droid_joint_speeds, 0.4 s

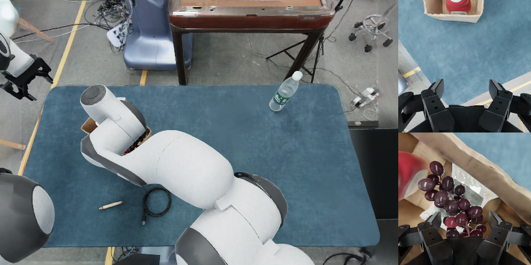R joints 29 52 22 -74 -21 122 0, 534 272 92, 0 0 -100, 15 -99 0, 72. L joints -3 28 33 -88 -14 114 103, 627 535 285, 2 6 -100, -90 44 0, 68. Camera 252 -17 883, 39 2 -92, 6 -100 0

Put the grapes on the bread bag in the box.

[0.00, 0.00, 0.00, 0.00, 0.00, 0.00, 0.00, 0.16, 0.00, 0.00, 0.00, 0.00, 0.00, 0.00, 0.00, 0.20]
